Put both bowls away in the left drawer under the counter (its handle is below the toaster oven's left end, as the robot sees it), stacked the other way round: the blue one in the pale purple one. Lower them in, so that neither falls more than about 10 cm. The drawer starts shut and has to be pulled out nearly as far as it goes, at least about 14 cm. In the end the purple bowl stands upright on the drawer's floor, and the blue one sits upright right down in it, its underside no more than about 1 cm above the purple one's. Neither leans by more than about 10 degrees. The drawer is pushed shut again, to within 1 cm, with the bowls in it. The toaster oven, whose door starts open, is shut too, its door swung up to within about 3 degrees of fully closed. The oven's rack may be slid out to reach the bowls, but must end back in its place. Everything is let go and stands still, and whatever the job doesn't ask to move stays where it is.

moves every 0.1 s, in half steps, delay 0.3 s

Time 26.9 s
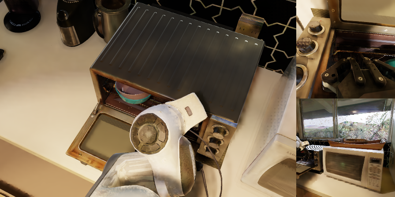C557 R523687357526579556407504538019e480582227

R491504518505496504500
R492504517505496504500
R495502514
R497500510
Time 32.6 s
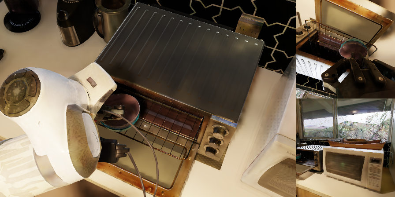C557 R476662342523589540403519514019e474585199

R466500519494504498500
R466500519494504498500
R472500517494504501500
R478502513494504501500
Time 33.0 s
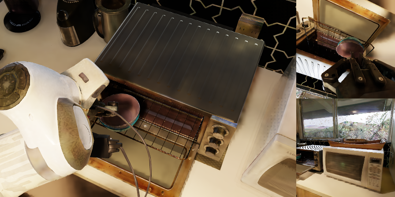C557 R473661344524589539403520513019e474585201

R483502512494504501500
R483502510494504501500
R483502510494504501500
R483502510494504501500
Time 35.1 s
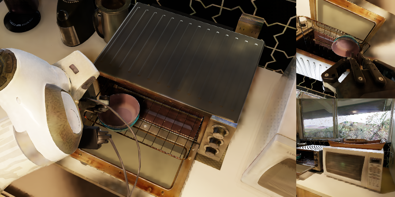C557 R469661347524590536403520514019e474584206

R501504498
hold
hold
hold
hold
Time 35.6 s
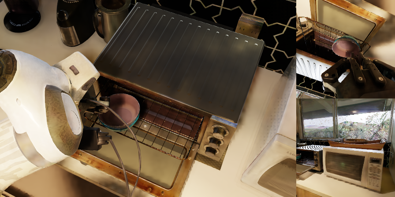C557 R469661346524590536403521514019e474584206

R500504500494486498500
R502506497486472495500
R504510495478460493500
R500514493473454492500
R496516495469450494500
R490516497468448496500
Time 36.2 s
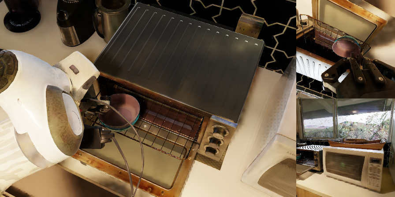C557 R470662346524590535403523507019e474584206

R486514502467448498500
R486512505467450498500
R485512506467450498500
R484512508466450499500
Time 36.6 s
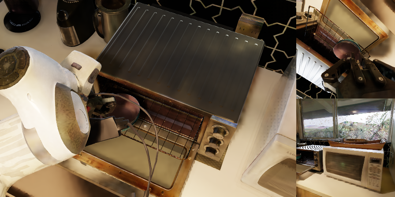C557 R472664343523593529406529482019e476583207

R484514508466448499500
R486514509466448499500
R486516509467450498500
R486520509467450498500
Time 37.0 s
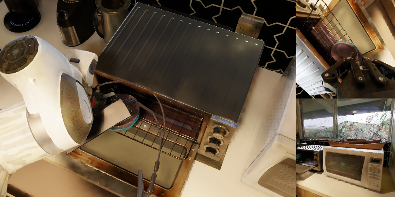C557 R473666341522595521415529456019e478583211

R487524510471458498500
R488526513477468500500
R491524516482476501500
R492520514483480502500
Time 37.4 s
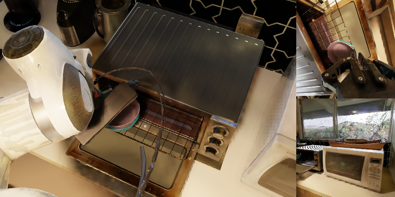C557 R473668340523597512430525433019e479582216

R494518515486482502500
R494516515489484502500
R494516515489486502500
R492510514492488501500
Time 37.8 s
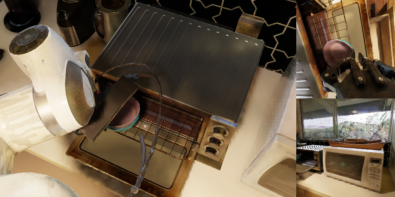C557 R473672340523597507439520423019e479582220

R492506514493492502500
R492500514494494501500
R494498515496496502500
R494498515
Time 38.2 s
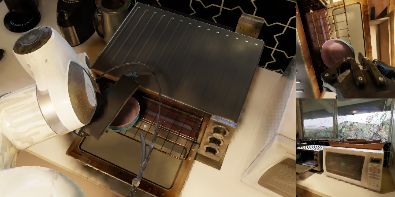C557 R474675340523597505443518420019e479582222

R494498515
R493498512
R494500511
R496500505
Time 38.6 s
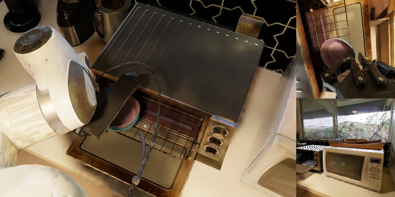C557 R473675341523597505444517419019e479582222

hold
hold
hold
R498498496
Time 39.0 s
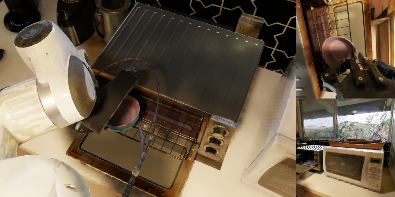C557 R473675342522597504445516418019e479582225

R498498496
R498498496
R498498496
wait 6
R500502497
R501504498
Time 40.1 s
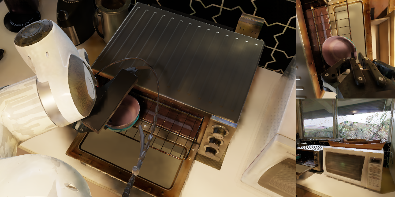C557 R473674343522597504445516418019e479582225

R501504498
R501504498500500500481
R501504498500500500481
R501504498500500500484
R500502500500500500495
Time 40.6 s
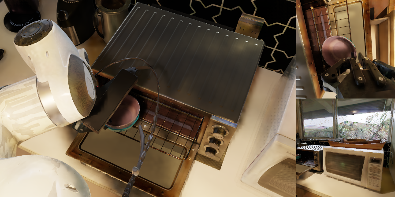C557 R473674342522598504445515418017e479582225

hold
hold
hold
hold
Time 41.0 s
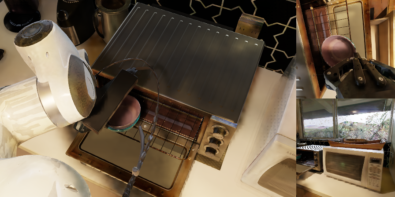C557 R473674342522598503445515418004e479582224

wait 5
R500478500
R500456500
R489428492500504500496
R478404486500506500496
R449416482500516500496
R430438480500524500496
R422464481500530497496
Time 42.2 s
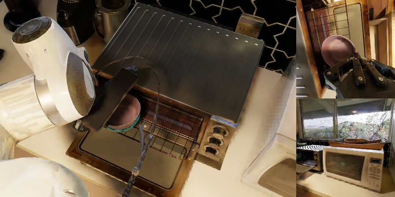C557 R472670341522598503444515419004e479582223

R442480491500524497496
R451486499500522497496
R459486502498522499496
R460488503498522499496
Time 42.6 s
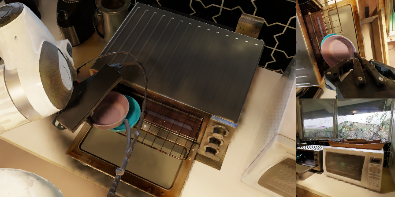C557 R464662337521598502437515423004e478582220

R461488506498520499496
R465488506498518499496
R470488507498516499496
R471488508498514499496
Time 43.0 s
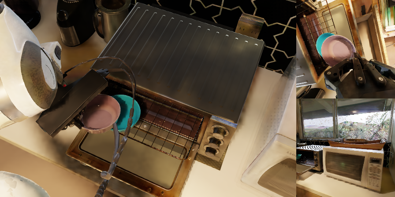C557 R458662335522598500431515429004e477582220

R471488508498514499496
R471488508498514499496
R476490509498512499496
R483490510498510499496
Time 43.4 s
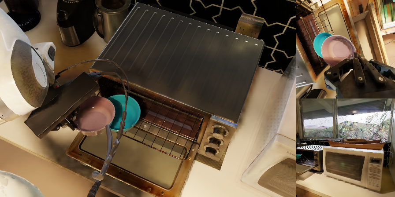C557 R455661334521598499428515432004e477582221

R487490510498508499496
R490490513498506499496
R490490513498506499496
R492492511498506499496
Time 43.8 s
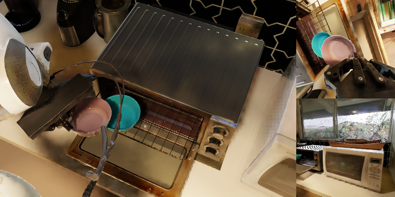C557 R453661334521598498426515434004e477582222

R492492511
R494496508
R496498505
hold
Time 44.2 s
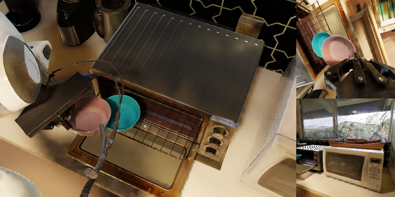C557 R452660334521598498425515436004e477582223

hold
R504498498
R504498498
R504498498
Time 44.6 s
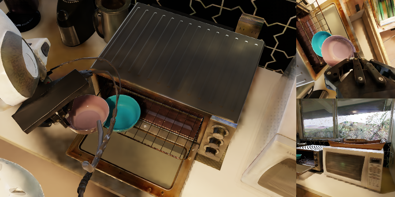C557 R451660335521598497424514436004e476582225

R504498498
R504498498
R504498498
R504498498
R504498498
R504500498
R504500498
R504500498
R504502498
R501502498
R501504498
R501504498
R477520490504514498496
R452534484505530496496
R448536486507530498496
R435544487510536497496
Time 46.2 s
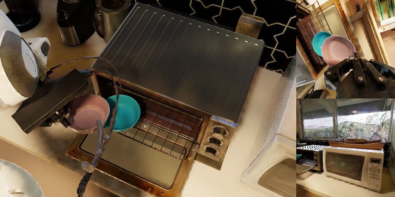C557 R451660335522598497424515437004e476582224

R429550492511540498496
R440546500510536500496
R433550503510538500496
R428554503510542500496
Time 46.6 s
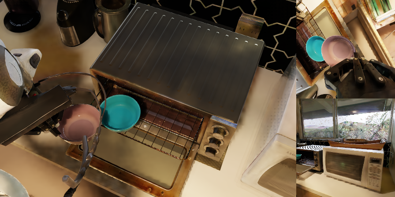C557 R444664331524597496416519450004e475582224

R436548505509536502496
R429552502510538500496
R424554501512542501496
R435546504510536500496
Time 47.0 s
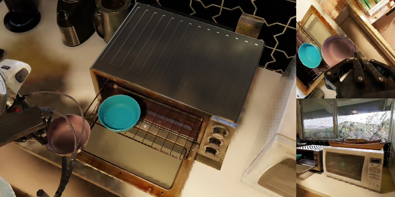C557 R436670328525597495408522467004e474583227

R432552501510540500496
R427558501510544500496
R438548506509536502496
R434558505509540502496
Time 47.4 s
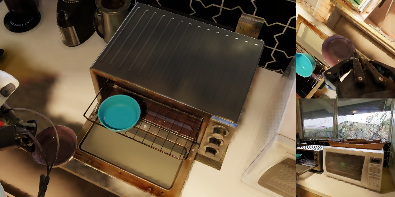C557 R427676325526596494404525486004e472583230

R432564507512544501496
R444552511509536502496
R444562508506530502496
R444572508506528502496
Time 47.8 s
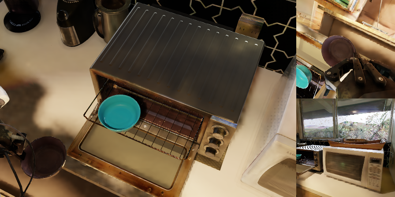C557 R419683323526596493404527506004e470584235

R447568511506524502496
R452580511505516504496
R456590512502508504496
R460600510501504506496
